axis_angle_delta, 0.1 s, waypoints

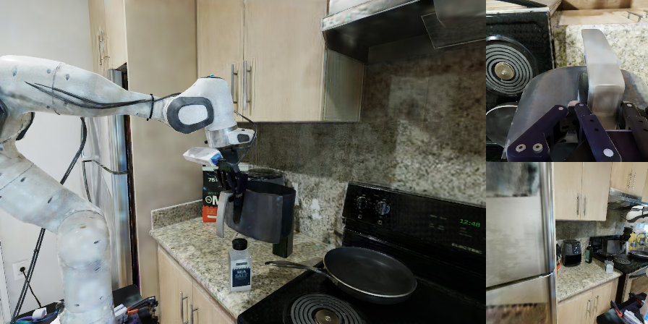R 371 -165 351, 21 0 -98, -2 100 0, 30. Camera -32 -728 569, 60 78 -15, 79 -61 1

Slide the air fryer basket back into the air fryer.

position: 0.3 4.0 3.0; rotation: -0.02 -0.88 -0.47 3.3; gripper: 0.0
